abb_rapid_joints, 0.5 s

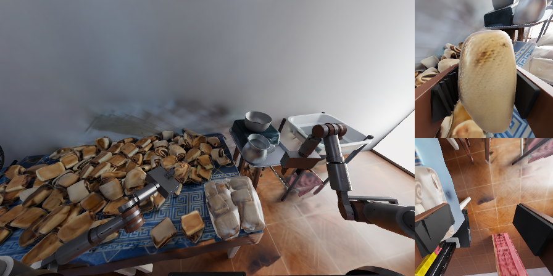R joints -67 61 105 -105 29 131 8, 590 -457 213, 4 0 -100, -3 -100 0, 72. L joints -84 -77 140 -119 38 51 -28, 598 164 203, 80 -45 -41, -57 -77 -27, 49. Torso joints 562. Base. Camera 150 -1 814, 77 -1 -63, -1 -100 0
T_ROB_R: MoveAbsJ [-66.6,60.8,104.9,-104.5,28.7,130.7,7.6], vmax, fine, tool0;
T_ROB_R: g_MoveTo 72.0;
T_ROB_L: MoveAbsJ [-83.6,-77.3,139.6,-119.1,38.1,50.8,-28.4], vmax, fine, tool0;
T_ROB_L: g_MoveTo 48.7;
Set_torso [562.4];
Set_base [0.0,0.0,0.0];

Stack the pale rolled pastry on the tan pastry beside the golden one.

T_ROB_L: MoveAbsJ [-61.2,-77.4,147.5,-118.5,81.2,50.3,-18.8], vmax, fine, tool0;
T_ROB_L: g_MoveTo 46.0;
